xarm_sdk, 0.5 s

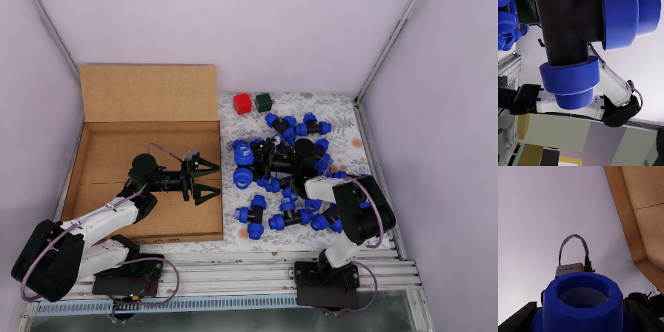R 296 -20 203, 13 99 -5, -33 0 -94, 55. L 190 53 249, 8 -100 1, 23 3 97, 93. Camera -182 3 989, 50 -5 -87, 3 -100 7
right.set_servo_cartesian([296.2, -20.1, 203.4, -92.9, 19.1, -8.2])
right.set_gripper_position(500)
left.set_servo_cartesian([189.9, 53.5, 249.2, 89.4, 13.5, 4.5])
left.set_gripper_position(850)

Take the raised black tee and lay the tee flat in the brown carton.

right.set_servo_cartesian([281.4, -16.1, 231.0, -89.3, 13.3, -3.6])
right.set_gripper_position(368)
left.set_servo_cartesian([185.2, 52.1, 250.0, 89.4, 13.5, 2.9])
